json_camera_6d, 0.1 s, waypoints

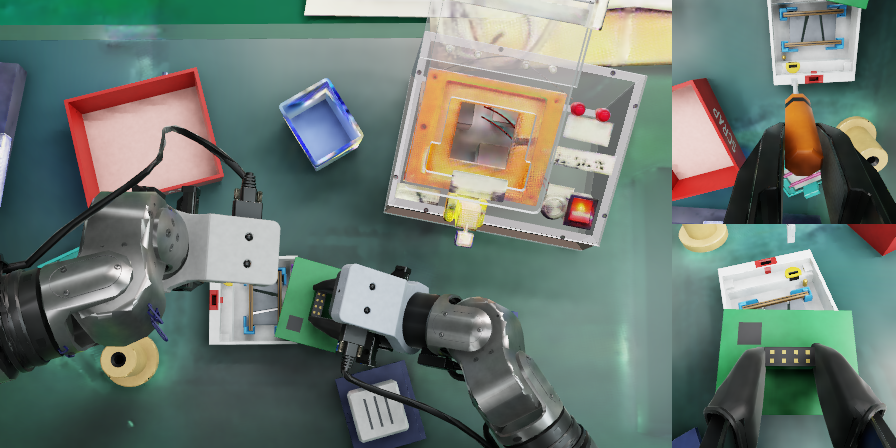R -15 76 804, -83 -8 55, 23 -95 21, 26. L -122 35 724, 10 17 98, -5 99 -16, 17. Camera 859, 1 -15 -99
{"right": {"position": [-0.015, 0.076, 0.804], "rotation": [-0.507, -0.298, -0.809, 0.228, -0.951, 0.207], "gripper": 0.026}, "left": {"position": [-0.122, 0.035, 0.724], "rotation": [0.994, 0.030, -0.104, -0.047, 0.986, -0.161], "gripper": 0.017}}

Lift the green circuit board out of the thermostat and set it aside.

{"right": {"position": [0.047, 0.067, 0.825], "rotation": [-0.569, -0.434, -0.699, 0.487, -0.862, 0.138], "gripper": 0.000}, "left": {"position": [-0.141, 0.054, 0.707], "rotation": [0.883, 0.445, -0.151, -0.464, 0.877, -0.126], "gripper": 0.000}}
